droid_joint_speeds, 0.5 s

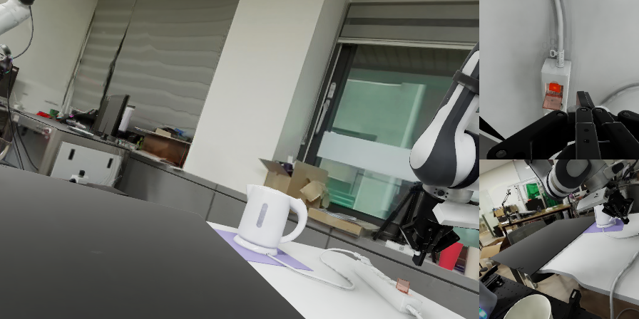R joints -7 21 -24 -137 1 180 -5, 500 -332 140, 27 -32 -91, 43 89 -18, 0. Camera 50 410 208, 89 -45 3, -44 -84 31

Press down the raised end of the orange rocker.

[0.05, 0.19, -0.06, 0.11, 0.01, 0.08, 0.11, 1.00]
